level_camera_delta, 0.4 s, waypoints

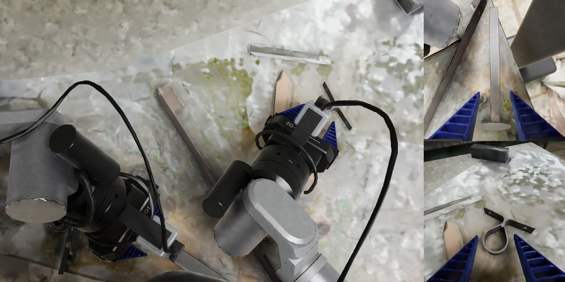R 183 1063 279, 45 53 72, 84 1 -54, 58. L -90 958 62, 42 87 -28, -54 -1 -84, 49. Camera 1086, 0 98 22, 100 0 0

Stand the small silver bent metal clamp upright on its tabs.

R499505500500500500458 L500500500500500500501
